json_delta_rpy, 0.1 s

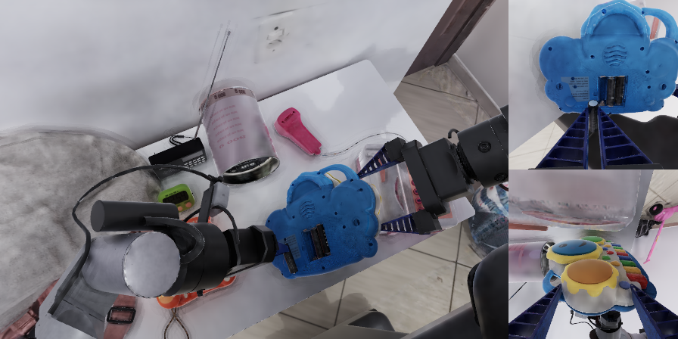R 264 -48 162, 15 69 -71, -98 21 0, 88. L 257 116 131, -9 -70 -71, -13 -69 71, 13. Camera 186 199 746, 33 -15 -93, -42 -91 0

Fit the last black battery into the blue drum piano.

{"right": {"grip": 0.45}, "left": {"position": {"x": 2.2, "y": -3.6, "z": 0.4}, "rotation": {"roll": -0.5, "pitch": -0.9, "yaw": 0.5}, "grip": 0.00}}
